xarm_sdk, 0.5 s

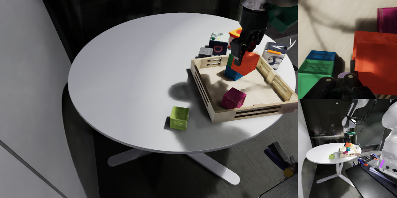R 511 77 157, 0 0 -100, -21 98 0, 49. Camera 142 548 547, 65 -24 -72, -42 -90 -8
arm.set_servo_cartesian([510.9, 77.0, 156.8, 179.7, -0.2, -167.6])
arm.set_gripper_position(468)

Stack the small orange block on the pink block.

arm.set_servo_cartesian([472.7, 124.4, 122.5, 180.2, 0.1, -163.8])
arm.set_gripper_position(80)
